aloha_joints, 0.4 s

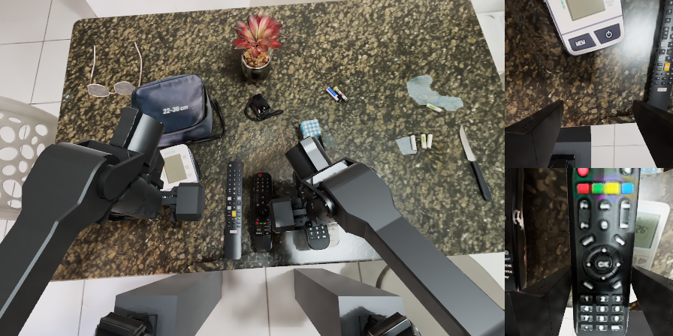R joints 29 93 65 -63 0 21, 240 -120 74, -1 0 -100, 13 -99 0, 44. L joints -15 87 76 -79 1 -16, 245 180 145, -2 -1 -100, 0 -100 1, 59. Camera 178 -3 655, 28 2 -96, 0 -100 -2
[-0.270, 1.518, 1.323, -1.387, 0.011, -0.273, 0.68, 0.498, 1.619, 1.134, -1.097, -0.005, 0.366, 0.52]

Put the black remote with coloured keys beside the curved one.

[-0.270, 1.518, 1.323, -1.387, 0.011, -0.273, 0.69, 0.593, 1.733, 1.096, -0.944, -0.005, 0.579, 0.34]
